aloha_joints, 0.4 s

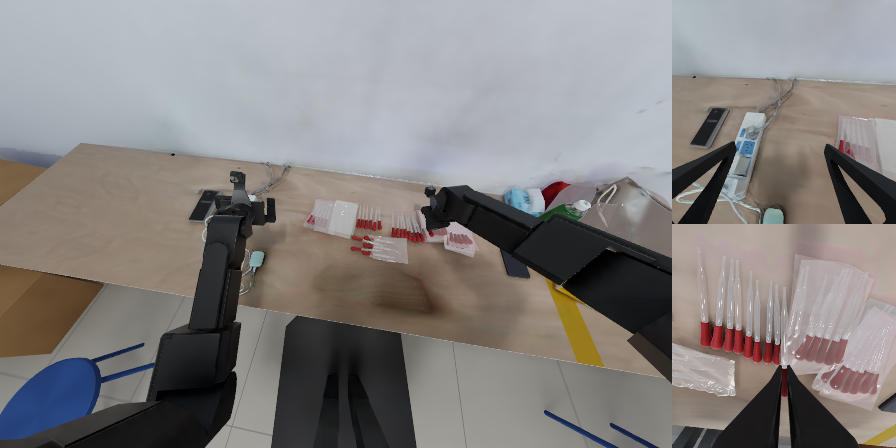R joints -35 38 60 -73 -60 -21 71, 539 -296 60, -3 -1 -100, 13 -99 1, 5. L joints -2 -10 2 105 2 0 -47, 552 274 197, 84 9 -54, 3 -99 -13, 99. Torso joints 16. Base. Camera 219 25 643, 50 1 -87, 1 -100 -1
[-0.028, -0.168, 0.040, 1.841, 0.040, 0.004, -0.821, 0.99, -0.614, 0.661, 1.041, -1.268, -1.043, -0.371, 1.245, 0.05, 0.016, 0.000, 0.000, 0.000]

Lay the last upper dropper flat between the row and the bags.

[-0.028, -0.168, 0.040, 1.841, 0.040, 0.004, -0.821, 0.99, -0.624, 0.661, 1.034, -1.268, -1.043, -0.371, 1.245, 0.02, 0.016, 0.000, 0.000, 0.000]
